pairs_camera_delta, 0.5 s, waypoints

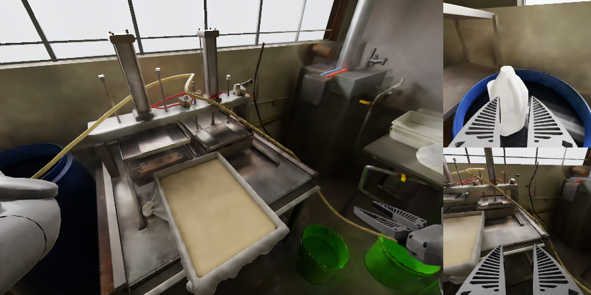R 420 176 510, -23 -17 96, 97 -16 21, 59. L -908 84 651, -72 2 70, 61 -46 64, 59. Base. Camera 712, 0 -81 -59

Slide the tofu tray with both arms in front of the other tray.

R: position x=+0 y=+0 z=+0 grip=+2 | L: position x=+64 y=-79 z=-107 rotation rx=+0.5 ry=+0.3 rz=+0.3 grip=+1 | base forward=+0 left=+0 turn_left=+0.0
